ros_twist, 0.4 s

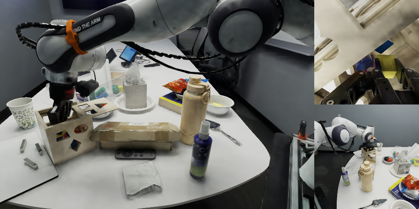R 757 312 87, 4 21 -98, -61 78 15, 27. Camera 189 568 450, 50 -75 -44, -82 -57 3

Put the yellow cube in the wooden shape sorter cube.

twist: {linear: {x: 0.000, y: 0.000, z: -0.001}, angular: {x: 0.00, y: 0.00, z: 0.00}}
gripper: {position: 0.000}
